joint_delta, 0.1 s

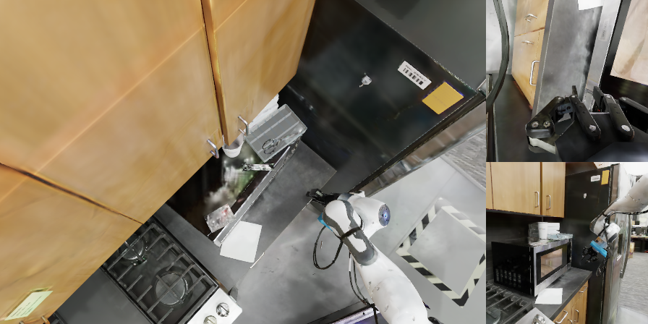R joints 8 2 -17 -135 62 150 -10, 586 -47 162, 48 36 -80, 62 51 60, 36. Camera 437 300 1589, 26 -10 -96, -37 -93 0

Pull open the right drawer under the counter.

R488490489444607510379500
